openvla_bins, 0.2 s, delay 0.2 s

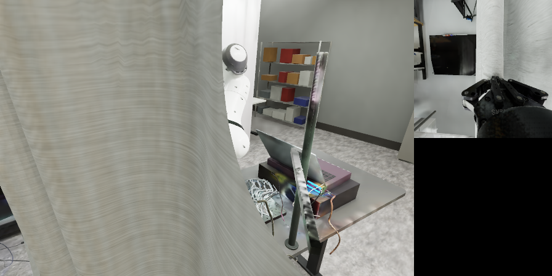R -538 -235 691, -83 39 -39, 53 33 -78, 6. Camera 728, 0 -93 -38

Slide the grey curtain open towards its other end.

138 133 115 128 128 128 1
